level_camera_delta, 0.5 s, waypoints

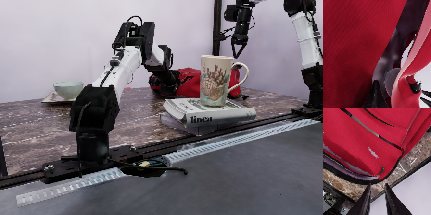R 328 97 1287, -15 99 0, 24 4 97, 29. L 67 240 1227, 41 56 72, 32 -83 46, 0. Camera 269, 0 25 97, 100 1 0

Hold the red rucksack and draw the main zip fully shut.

R490499501504503495501 L486512497495497502500
